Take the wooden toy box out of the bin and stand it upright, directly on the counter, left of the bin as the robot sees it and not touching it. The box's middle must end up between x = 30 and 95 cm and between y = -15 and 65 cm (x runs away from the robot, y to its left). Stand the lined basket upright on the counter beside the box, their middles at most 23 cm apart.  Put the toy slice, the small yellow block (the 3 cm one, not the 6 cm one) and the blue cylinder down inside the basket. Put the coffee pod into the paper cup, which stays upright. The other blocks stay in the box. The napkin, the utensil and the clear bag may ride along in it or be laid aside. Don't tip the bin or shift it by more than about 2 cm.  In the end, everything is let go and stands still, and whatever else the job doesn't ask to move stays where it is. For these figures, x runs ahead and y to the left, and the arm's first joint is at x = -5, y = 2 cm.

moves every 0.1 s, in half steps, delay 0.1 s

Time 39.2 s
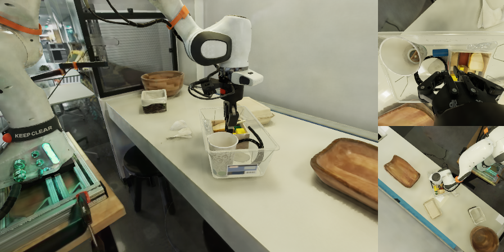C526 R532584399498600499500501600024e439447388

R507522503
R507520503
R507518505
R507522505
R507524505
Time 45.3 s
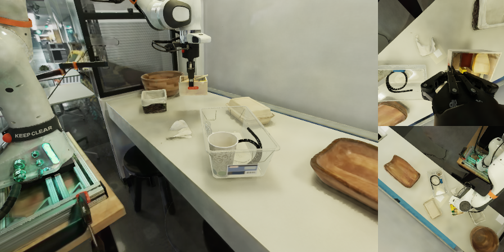C526 R500557465498600502501498600005e418435399

R464500576495506495495
R474498564495504495495
R476510566495504495495
R476522566495504495495
R477534570495506497495
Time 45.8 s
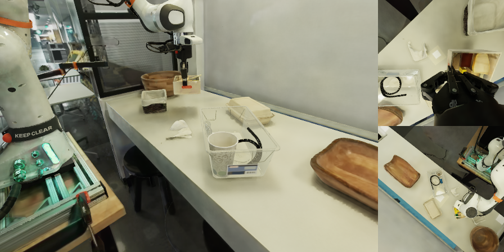C526 R492559476498600502501498600005e418436403

R481554559495506497495
R489572547497504496495
R498570531497504495495
R504576520495504495495
R507574513495504495495
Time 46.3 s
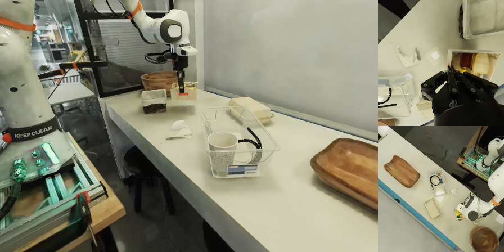C526 R488571485498600502502499600005e422441409

R508568511497504495495
R510544510497504495495
R510536508497502495495
R511528506495502495495
R509524506495502495495
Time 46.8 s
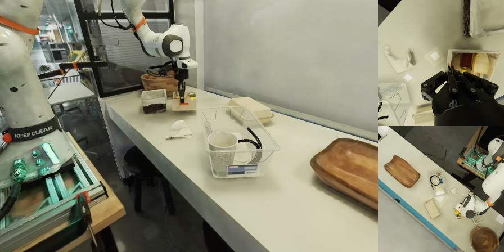C526 R487584485498600502503498600005e427447413

R509520506495502495495
R509518506495504495495
R509514506497504495495
R509512506497504495495
R509510504497502495495
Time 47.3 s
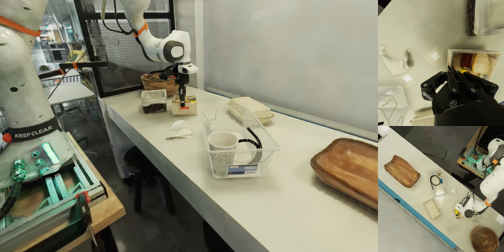C526 R488589485497600502503498600005e429450415

R507510505495502495495
R507510505495502495495
R507506505495502495495
R507504505495502495495
R507504503495502495495
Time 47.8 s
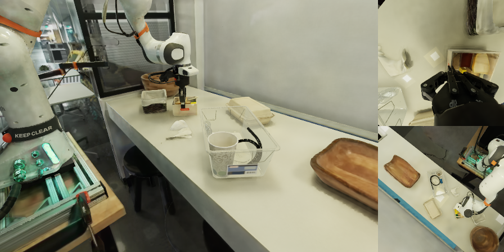C526 R488591486497600502503498600005e430451415

R507504503495502495495
R507504503495502495519
R507504503495502495519
R505502503495502495518
R502502502497502496508
hold
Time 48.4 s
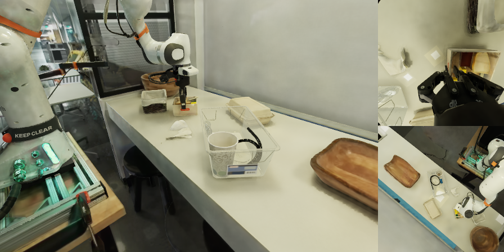C526 R489591486500600501503499600024e430451417

hold
R499498496
hold
hold
hold
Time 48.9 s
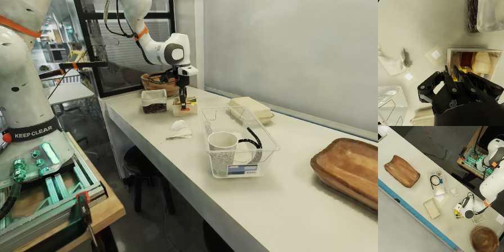C526 R489591486500600500504500600024e429451417

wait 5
R496470501
R496440503
R492432512510494498500
R485434515520488496500
R475452517529480494500
R471470518537476493500
R469482516541474492509
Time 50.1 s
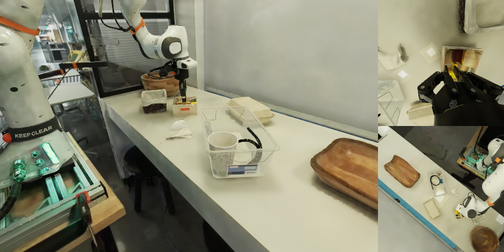C526 R490583491505599510498490599024e428447413

R469486516543472489509
R471488516541474490507
R474488513536478489500
R480490512531482490500
R487496507519486494500
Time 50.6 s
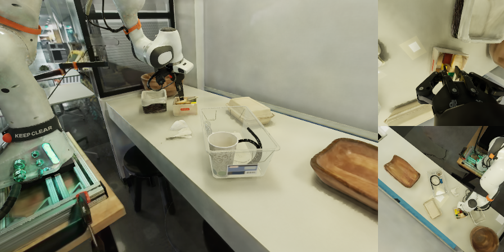C526 R485580497509593536482466592033e431446405

R489498508518488496500
R493498514520488496500
R491498516522488496500
R493502516524488495500
R496504509518490496500
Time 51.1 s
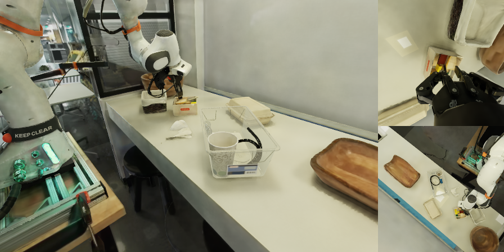C526 R483579499509588548473456586033e436447399

R499504504512494498500
R500504502506496499500
hold
hold
hold
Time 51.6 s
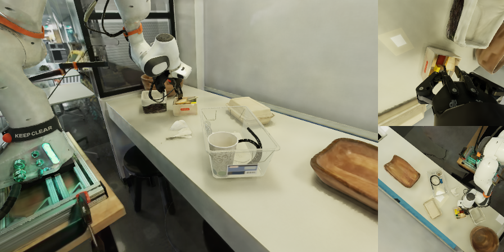C526 R483580500508585553471452582033e441450396

hold
hold
hold
hold
hold
